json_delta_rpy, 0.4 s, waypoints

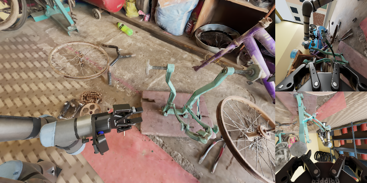R 517 -337 424, -46 88 -12, -89 -44 13, 88. L 344 63 306, 56 -82 -8, -21 -5 -98, 58. Camera 152 4 751, 54 19 -82, 33 -94 -1

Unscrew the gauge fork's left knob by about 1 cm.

{"right": {"position": {"x": 52.2, "y": -2.4, "z": -15.3}, "rotation": {"roll": 0.1, "pitch": 10.5, "yaw": -8.4}}, "left": {"position": {"x": -4.6, "y": -39.6, "z": -4.3}, "rotation": {"roll": 3.9, "pitch": -10.3, "yaw": -7.7}}}
